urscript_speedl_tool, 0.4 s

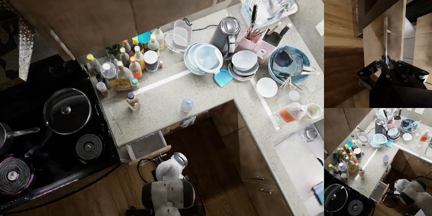R -26 1671 44, -46 76 47, -30 -63 72, 13. Camera 1464, 1 97 23, 100 -1 0

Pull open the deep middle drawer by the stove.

speedl(in_tool([0.022, -0.123, -0.083, 0.22, 0.00, 0.06]), a=5)
rq_move(255)
